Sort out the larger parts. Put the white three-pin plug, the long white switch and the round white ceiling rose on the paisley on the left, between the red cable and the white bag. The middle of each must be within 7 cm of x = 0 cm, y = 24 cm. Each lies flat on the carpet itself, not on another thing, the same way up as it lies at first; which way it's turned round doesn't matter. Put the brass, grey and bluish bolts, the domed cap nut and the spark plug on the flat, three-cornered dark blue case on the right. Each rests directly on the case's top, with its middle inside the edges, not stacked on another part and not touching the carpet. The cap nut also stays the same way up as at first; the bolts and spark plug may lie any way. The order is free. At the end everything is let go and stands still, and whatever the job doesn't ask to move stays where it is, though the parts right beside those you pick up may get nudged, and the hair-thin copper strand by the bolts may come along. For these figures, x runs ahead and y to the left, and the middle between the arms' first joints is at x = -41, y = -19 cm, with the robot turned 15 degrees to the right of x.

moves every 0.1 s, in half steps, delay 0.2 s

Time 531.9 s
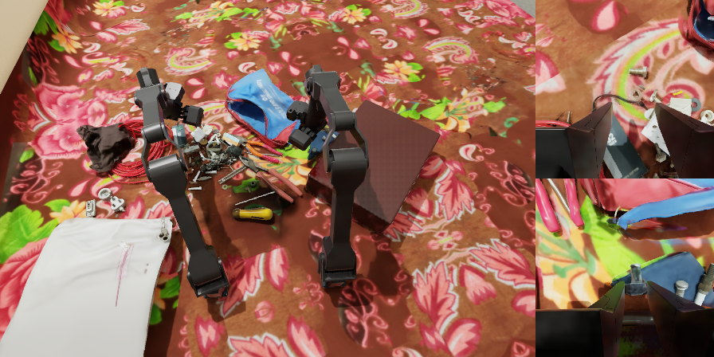C560 R535694399497600505558498582017 L428696426516584553595501469040

R521552508 L505510507
R498536502
R498524502 L500496502
R500512500 L502496502
R498504500
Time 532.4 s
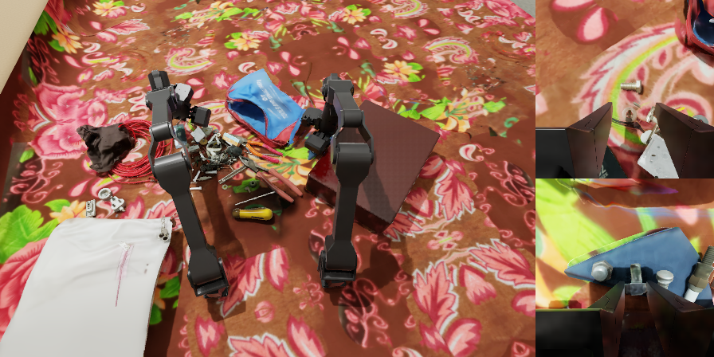C560 R545705402498600503554498584017 L431700430517582554594503466040

hold
hold
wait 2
R500500498500500500514 L505520516
R502498500500502500509 L511544533
R500464498500502500505 L513546537
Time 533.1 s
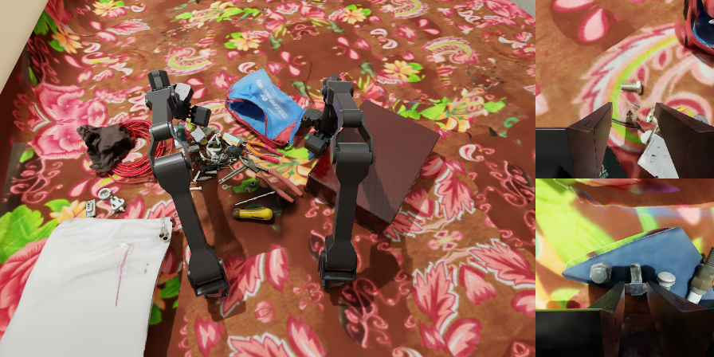C560 R545706402498600503555499584019 L431701431517582555594503466040

R502432496500504500500 L509540531
R488394505504516500507 L506526521
R477376512506528499500 L503518512
R514400473508540499500 L503508506
R561434425508544499500 L502504504
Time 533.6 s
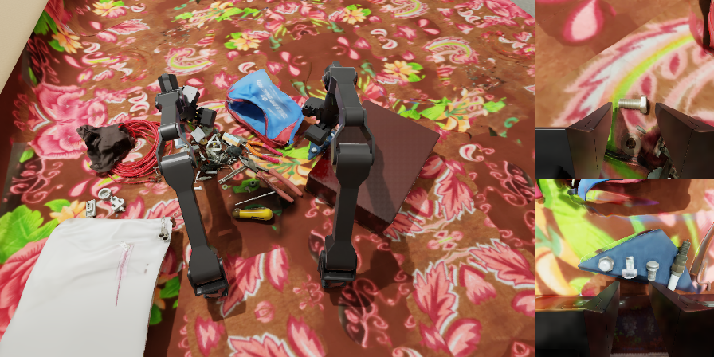C560 R543691403498600505561497579027 L433710437517582554594503466040

R592472398508546499500 L500500502500500500479
R592480398510546499500 L500500500500500500479
R590488396508542501500 L498502498500500500491
R590490398508538501500 L500500500500500500494
R568494420506526501500 L500500500500500500494
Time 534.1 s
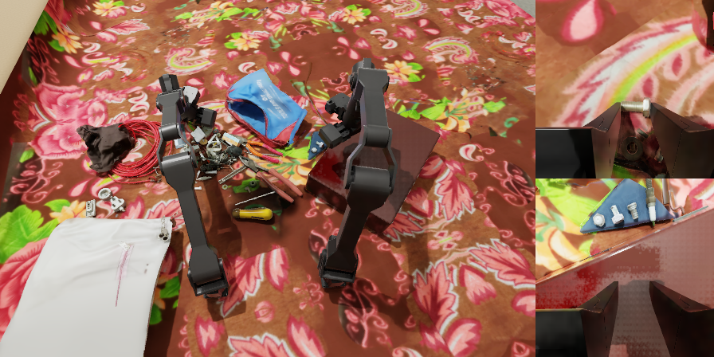C560 R559677384503599513586491550028 L433711438517582554594503466025

R549496442504518500500 L502498502500500500494
R523498472502508500500 L500500500500500500504
R507498491
hold
hold
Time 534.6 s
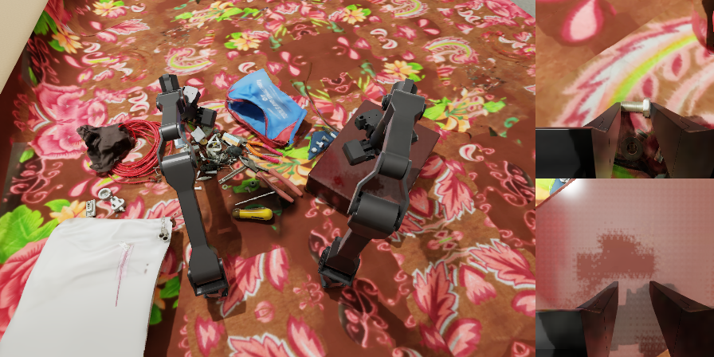C560 R572675369505599516594490533028 L433711438517582554594503466025

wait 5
L497468490
L496438478498498498500
L533412473498490496500
L567408472497484492500
L609438472493480487500
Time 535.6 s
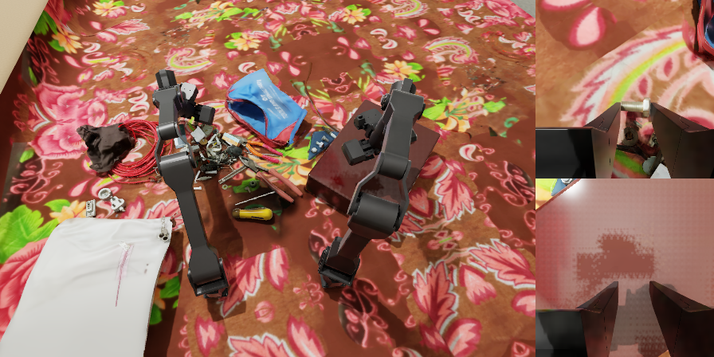C560 R572675369505599516594490534028 L433703435517583554595502468025

L623468469493478487500
L621490445493474487500
L613496424491472487500
L608494421493470485500
L613498428491470485500
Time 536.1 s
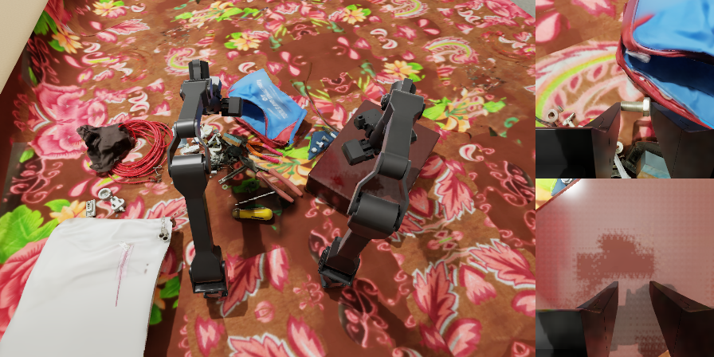C560 R572675369505599516594490534028 L461692425514585551599492486025

L625500449493468485500
L629498468493468485500
L634500486493468485500
L637498498493468485500
L636502502493470487500
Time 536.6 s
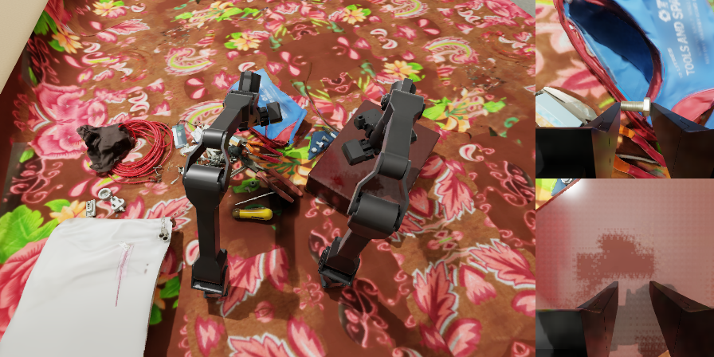C560 R572675369505599516594490534028 L492691412510587549597481514025

L636502502493470487500
L639504499495472488500
L637508494497474490500
L614536484497478492500
L588562480497480492500
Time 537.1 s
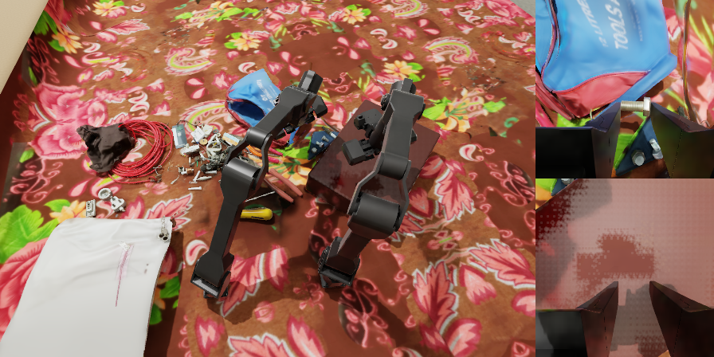C560 R572675369505599516594490534028 L527692412507588546588473539025

L545568494498488496500
L517558508
L501536512
L499524510
L500510504
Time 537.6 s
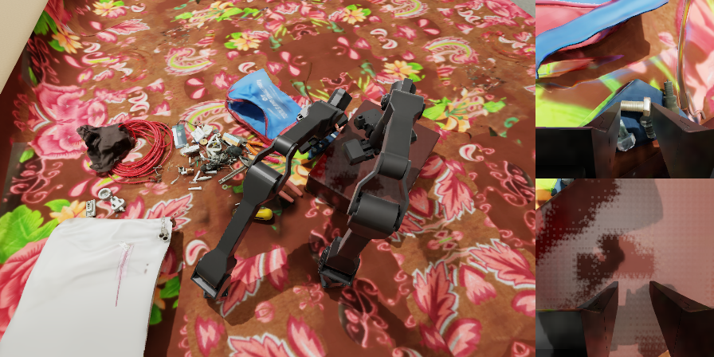C560 R572675369505599516594490534028 L542705410505589545582471549025

hold
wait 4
L498500500500498500514
L500500498498500500510
L497474492498500498505
L495450484
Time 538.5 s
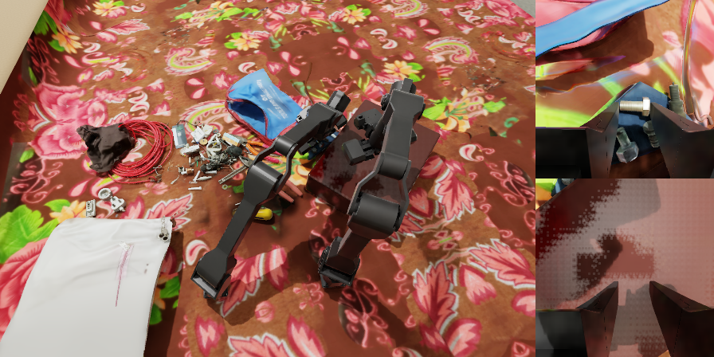C560 R572675369505599516594490534028 L542707410505589546582471549033

L469426465491498493500
L440418450483498488500
L421432445477498486500
L419440446477498484500
L434460458481498488500
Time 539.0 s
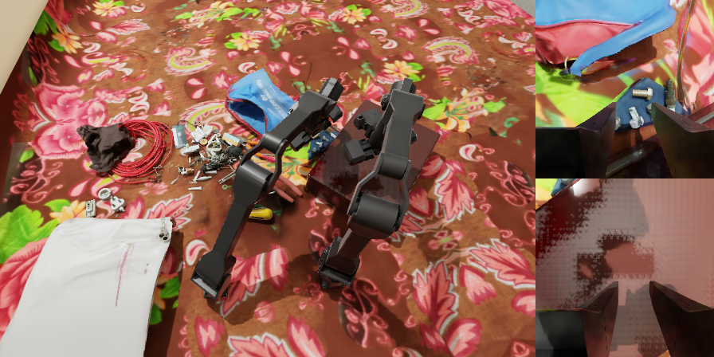C560 R572675369505599516594490534028 L534692403509592538580470553033

L453468468489500493500
L477484484
L493494493
L500500498
hold
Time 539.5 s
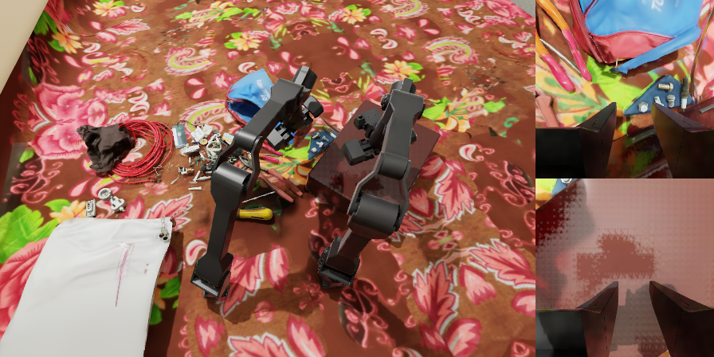C560 R572675369505599516594490534028 L522683396515595528577471557033

hold
hold
hold
hold
hold
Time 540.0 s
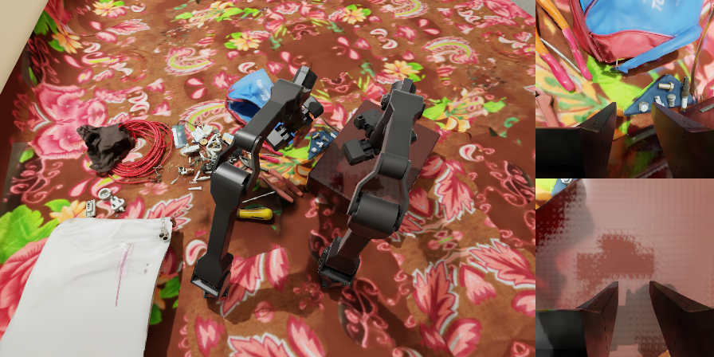C560 R572675369505599516594490534028 L522684395515595528577471557033

hold
hold
hold
hold
hold
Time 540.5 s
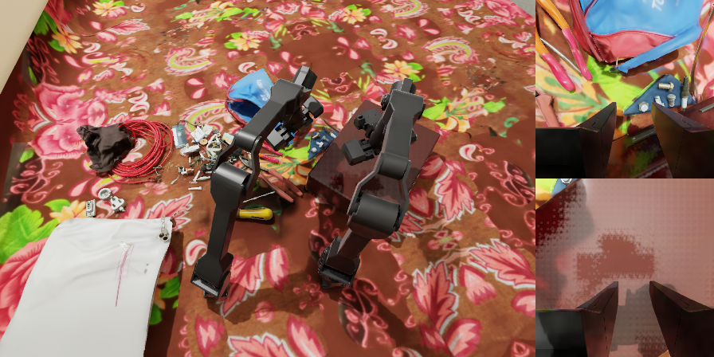C560 R572675369505599516594490534028 L522684395515595528577471557033

hold
hold
hold
hold
hold
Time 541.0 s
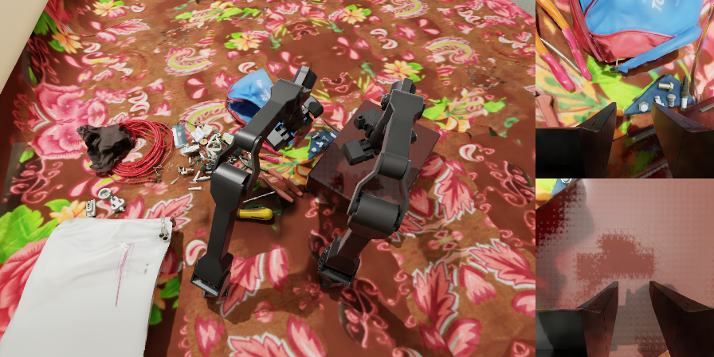C560 R572675369505599516594490534028 L522683395515595528577471557033

done
